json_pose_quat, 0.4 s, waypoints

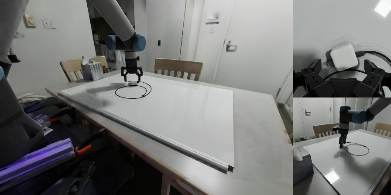R 622 122 32, 1 0 -100, 52 -86 1, 85. Camera 38 -443 296, 72 54 -44, 60 -80 -1
{"arm": {"position": [0.622, 0.122, 0.032], "rotation": [0.003, 0.963, 0.269, 0.004], "gripper": 0.085}}

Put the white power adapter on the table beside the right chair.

{"arm": {"position": [0.620, 0.124, 0.034], "rotation": [0.001, 0.963, 0.269, 0.003], "gripper": 0.019}}
